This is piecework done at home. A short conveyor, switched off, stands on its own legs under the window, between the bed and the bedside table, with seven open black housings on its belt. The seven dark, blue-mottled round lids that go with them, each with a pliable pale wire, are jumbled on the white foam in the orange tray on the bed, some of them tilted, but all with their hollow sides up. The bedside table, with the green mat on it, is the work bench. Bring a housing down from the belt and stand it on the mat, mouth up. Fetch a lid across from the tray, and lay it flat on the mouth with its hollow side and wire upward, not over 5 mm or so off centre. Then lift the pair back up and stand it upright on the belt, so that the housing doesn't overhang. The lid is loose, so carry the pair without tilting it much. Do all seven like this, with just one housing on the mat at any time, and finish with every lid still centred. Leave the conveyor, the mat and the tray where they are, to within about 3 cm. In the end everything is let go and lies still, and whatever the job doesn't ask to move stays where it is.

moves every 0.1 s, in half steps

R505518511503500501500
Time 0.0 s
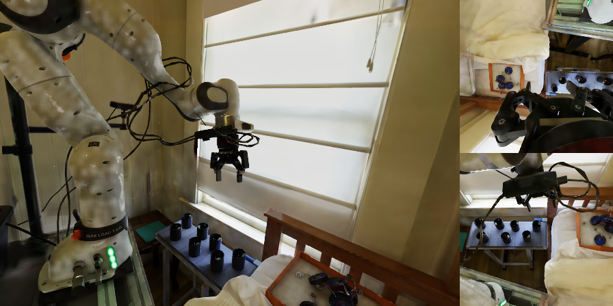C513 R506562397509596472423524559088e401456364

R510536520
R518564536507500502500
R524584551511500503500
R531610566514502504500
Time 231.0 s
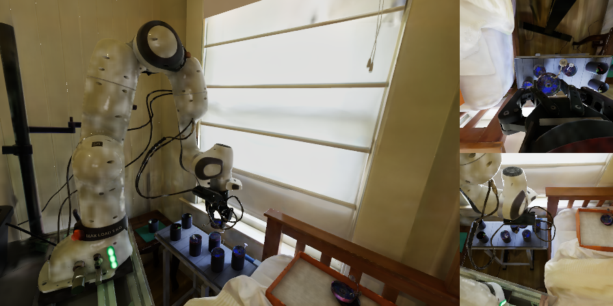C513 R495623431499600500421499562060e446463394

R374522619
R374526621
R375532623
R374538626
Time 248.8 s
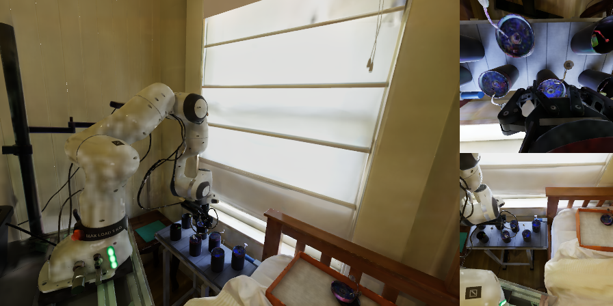C513 R475665478500600500422500563062e455500436

hold
hold
hold
hold
hold
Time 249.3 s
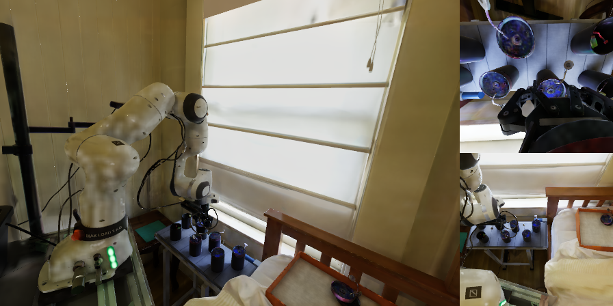C513 R474665478500600500422500563062e455500436

R501500502500500500527
R501500502500500500527
R501500502500500500527
R501500502500500500520
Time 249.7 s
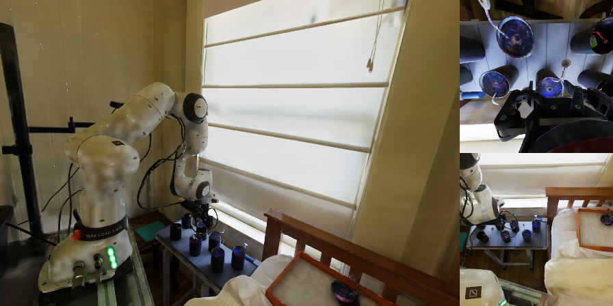C513 R474665478500600500422500563082e455499436

R499488496500500500511
R496474495
R496456493
R495440491
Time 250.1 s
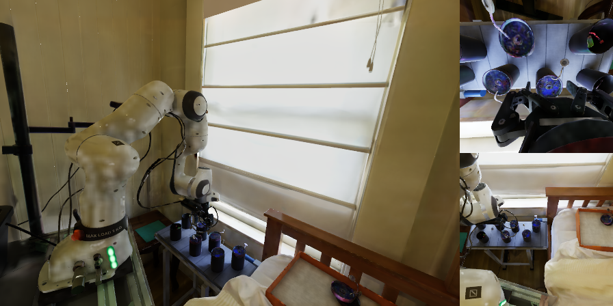C513 R475662478500600501422500563089e454497435

R495432491
R495426489
R481424487
R468422485
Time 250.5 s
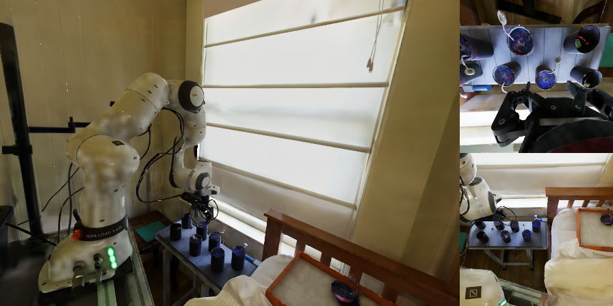C513 R474652479501600502422500563089e451489431

R431438482495506504500
R399452477494512502500
R373472477494516502500
R363484476494520502500
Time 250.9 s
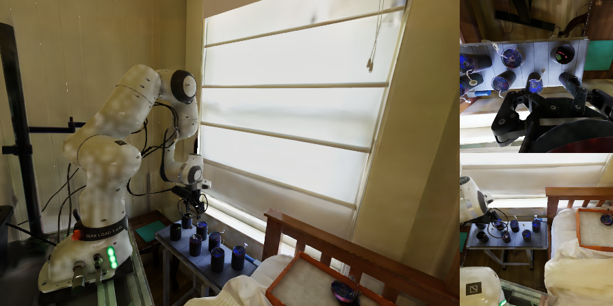C513 R459645477500600500425500566089e444482429

R378498479498522501500
R396506482500520500500
R428524485499518498500
R453536490499516498500
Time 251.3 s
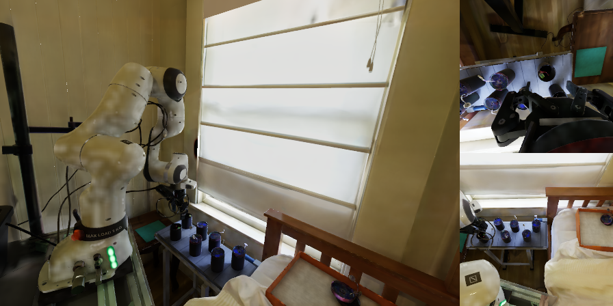C513 R441646475499600499431500572089e434480431

R479544494501514497500
R497550499501510497500
R508542500499506498500
R511532503
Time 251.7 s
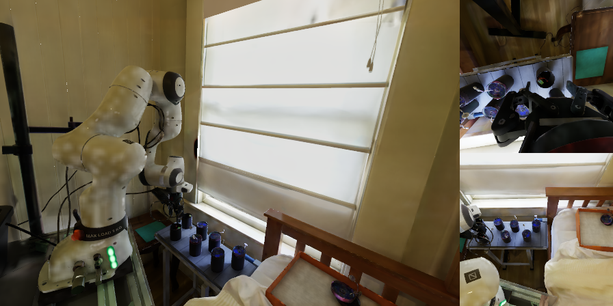C513 R438650473499600499433500574089e431483434

R511522509
R511518513
R511516513
R511516513
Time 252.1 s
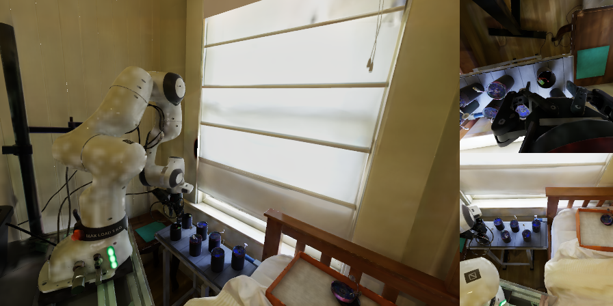C513 R439651473500600499434500575089e432484435

R507516510
R504514507
R503510503
R503504501
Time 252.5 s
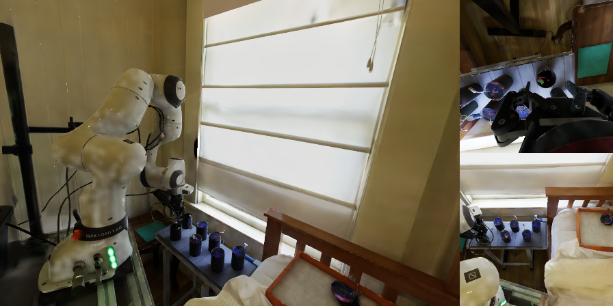C513 R440653474500600499435501576089e431485437

hold
R502496499
R499496498
R499496498
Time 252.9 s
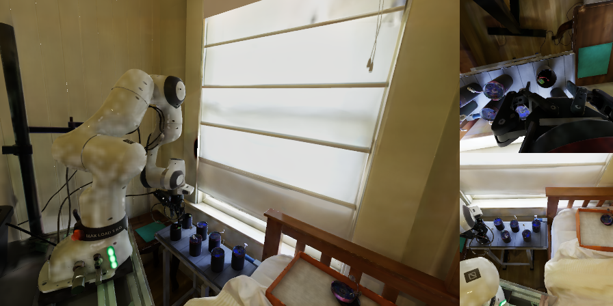C513 R440653475500600499435501576089e431486437

R499496498
R499496498
R499496498
R499496498
R499496498
R499496498
R499496498
R499496498
R499496498
R499496498
R499496496
R499498496
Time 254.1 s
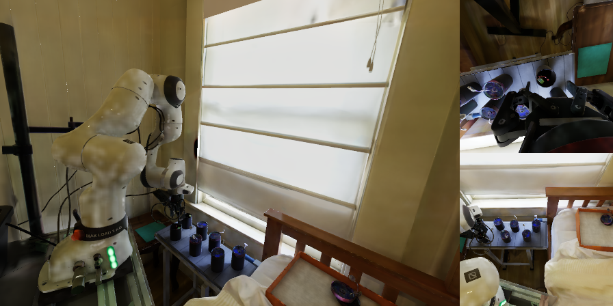C513 R440653475500600499434501575089e431486437

R499498496
hold
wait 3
R500518500
R499536503
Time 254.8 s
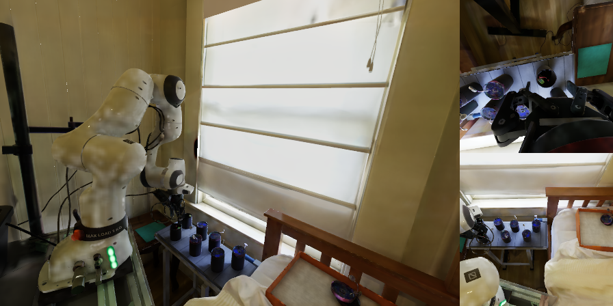C513 R440653474500600499434501575089e431486437

R499556504500500500494
R500572506502500499494
R501576510
R502576514
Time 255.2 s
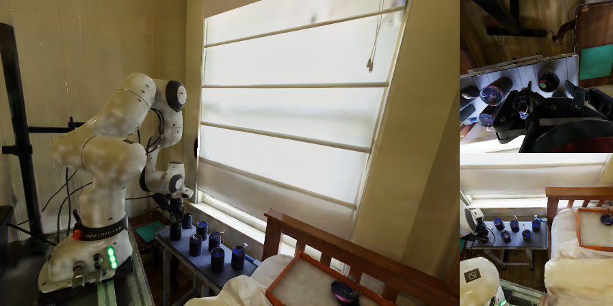C513 R439658473500600499434501575082e432490440

R503562516
R503552516
R503538516
R503528516
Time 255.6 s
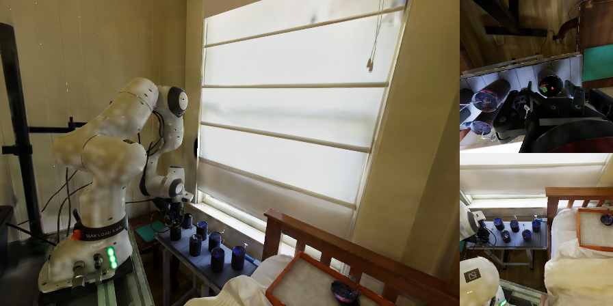C513 R439663473500600499434501575082e432495443

R502522514
R502520514
R502520512
R502520512
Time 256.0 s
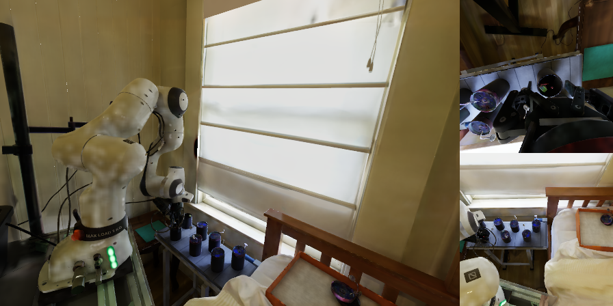C513 R440664474500600499434500575082e433495444

R501520510500500500460
R500516506500500500460
R499510504500500500460
R499504503500500500460
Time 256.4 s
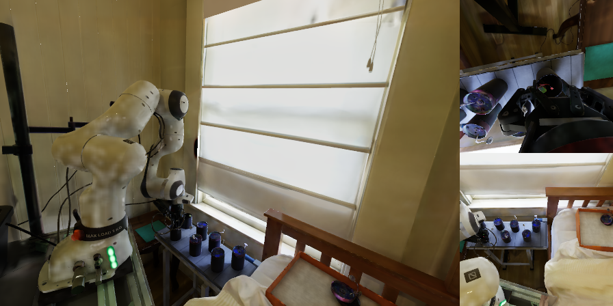C513 R440666475500600500434500575062e433498445

R498498501500500500460
R498498501500500500460
R493482504500500500460
R490464509
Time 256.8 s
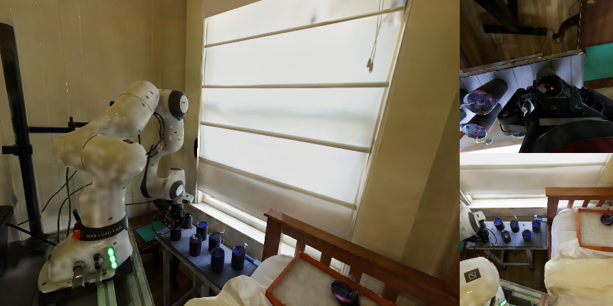C513 R440666475500600500434500575062e432497445

R469450529
R449438545
R418442567
R397452585
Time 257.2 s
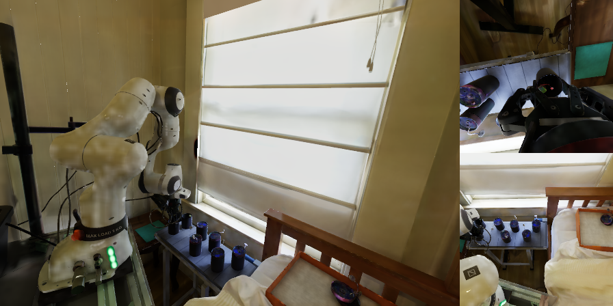C513 R433661483501600502433499574062e427495444

R380464598494500502490
R373476609494496502490
R374484613494494502490
R377492616496492499490
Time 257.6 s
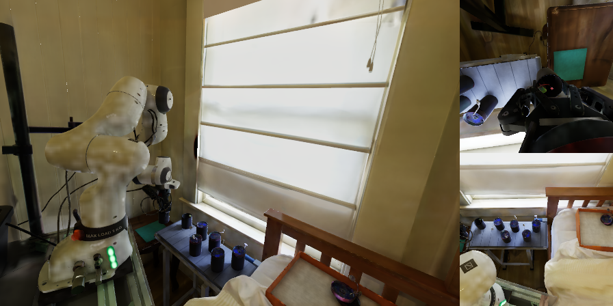C513 R413657501500600502429498571062e415495445

R382512617496492499490
R384530618496490499490
R399566607496492499490
R413594598495492497490
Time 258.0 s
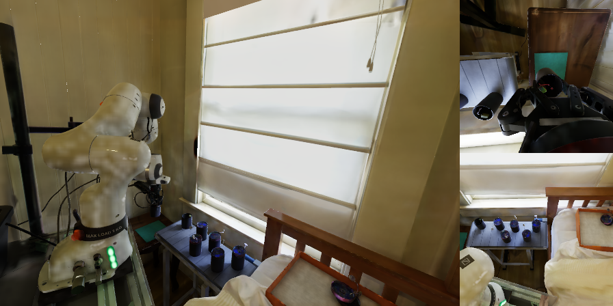C513 R394660517499600502424498565062e405504449

R442618575495494497490
R464630558495496497490
R485622540
R497608530
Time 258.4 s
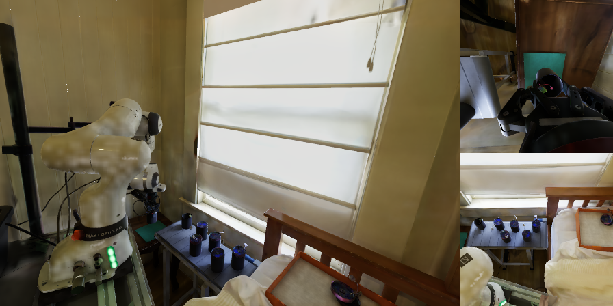C513 R386678523500600501421499562062e401522454

R503584524
R506564519
R507546517
R507534515
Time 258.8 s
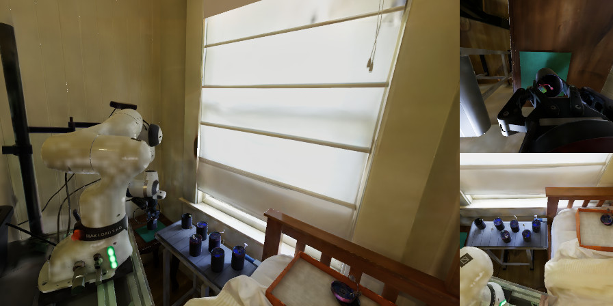C513 R386690525500600501421499562062e400534455

R508526512
R510520512
R509516510
R511512507
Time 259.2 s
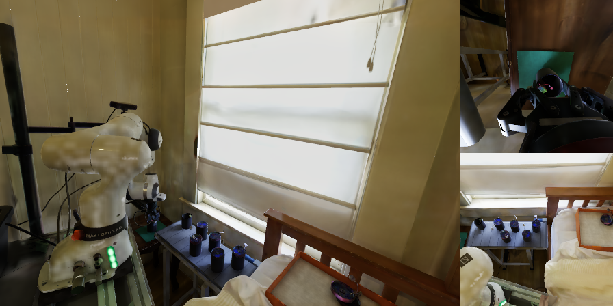C513 R385694525500600502421499562062e400539455

R511508507
R510504505496504499490
R512500505496504499490
R512498505496504499490
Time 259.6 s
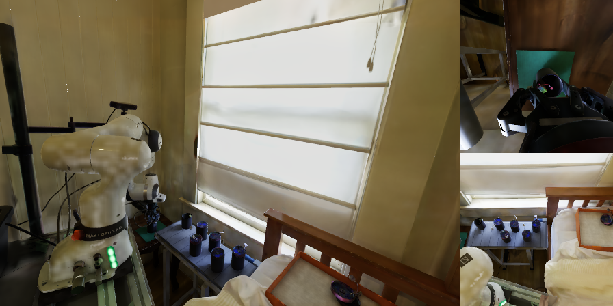C513 R385695526500600501421499562062e400540455

R511498503
R511498503
R511498503496504499523
R511498503496504499523
R509498501497502499523
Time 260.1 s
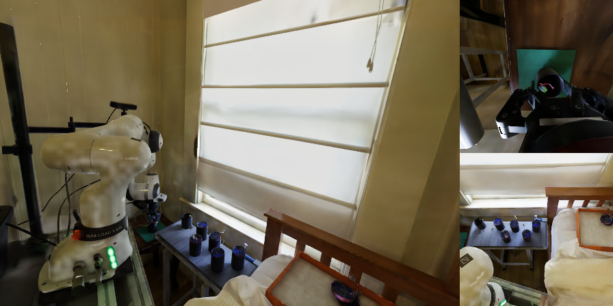C513 R387695526500600500422500562074e401541455

R504498501498502501516
R497498499500500500507
R495500497
R495500497
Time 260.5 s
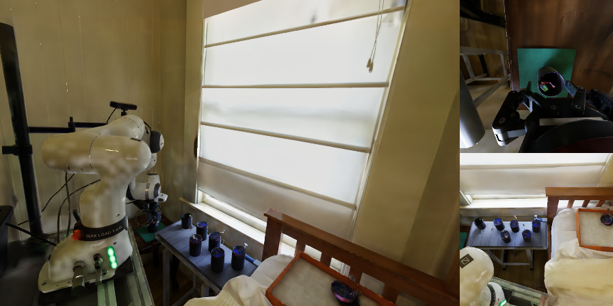C513 R387695526500600500422500563085e402541455

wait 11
R504498501
R504498501
hold
hold
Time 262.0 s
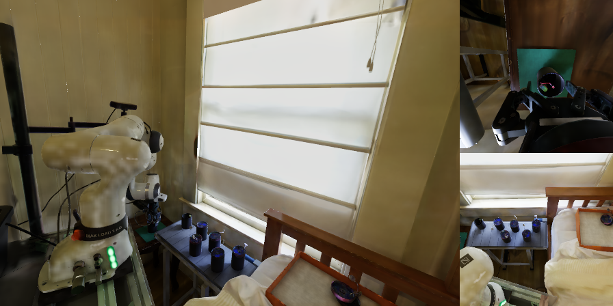C513 R387695526500600500422500563085e402540455

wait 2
R499478498
R499456498
R499420498
R501388496
R505352490
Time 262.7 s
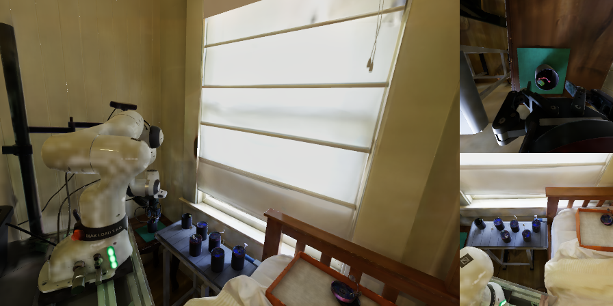C513 R386687528500600501422499562085e401533455

R509326482
R527312460
R546306439494500500500
R576322409491500499500
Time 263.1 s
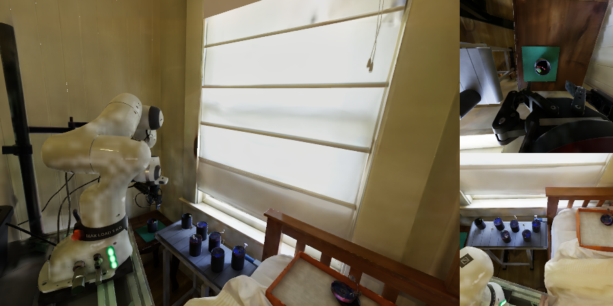C513 R389663528500600504423498563085e404511451

R601340387490500501500
R624374367490502501500
R638402358492502502500
R644426356496506501500
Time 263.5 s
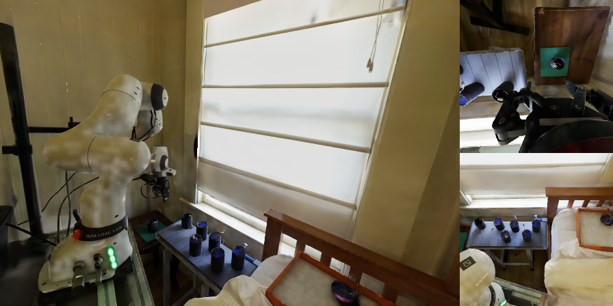C513 R408646513501600500426501567085e412491442

R642440359499510503500
R637448363499512503500
R635448370501512504500
R634446374501514504495
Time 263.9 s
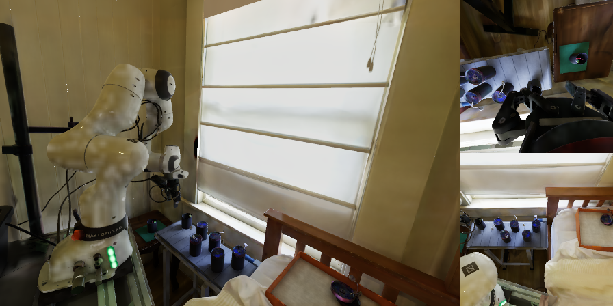C513 R431641494501600498433502574085e423480434

R634446378503514503495
R634446380503514503500
R633446383503514503500
R634448385503514503500
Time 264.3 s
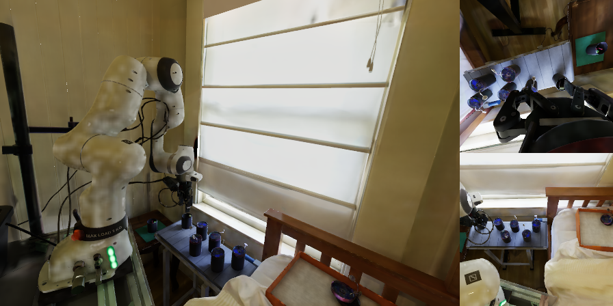C513 R453635476501600498442502581080e433473423

R634448387503516503500
R635450389504516501500
R635450390504516501500
R635452390504516501500
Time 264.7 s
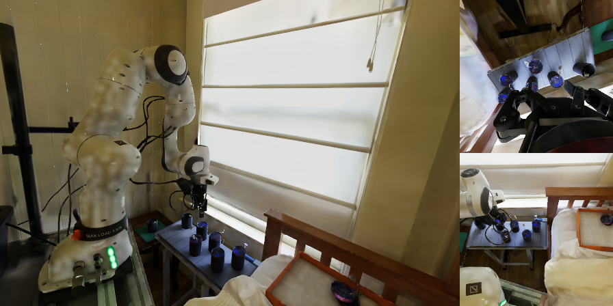C513 R475630458501600498452502587080e441468412

R636452392503514501500
R635454390503514503495
R635454390501514504495
R636454392501516504500
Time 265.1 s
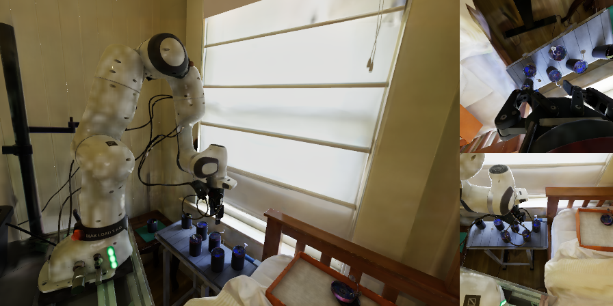C513 R496625440502600499462501592075e446466402

R639454396501516504500
R644456398501516504500
R647458400501514504500
R649460399499514504500
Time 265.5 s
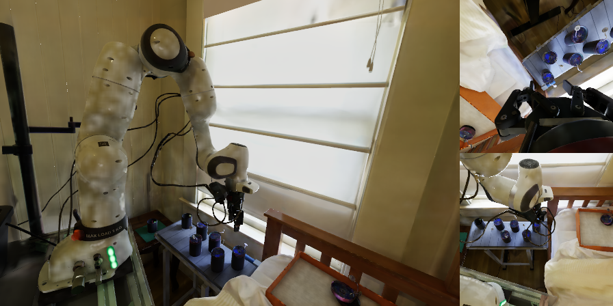C513 R518619422502600499473502596075e450465395

R649462401499514503500
R652466402497514503500
R654472402497514503500
R655476401497516503500
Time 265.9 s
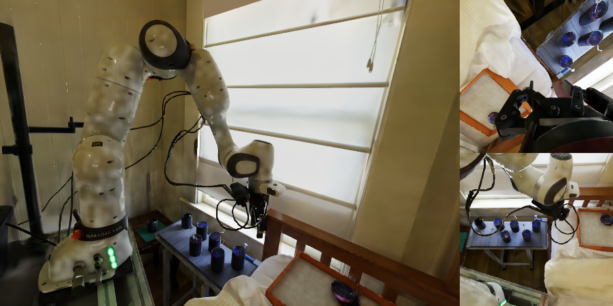C513 R539612405504600497484504599075e455466390

R659480400497516503500
R661480399496514501500
R661482399496514501500
R660484402499512503500
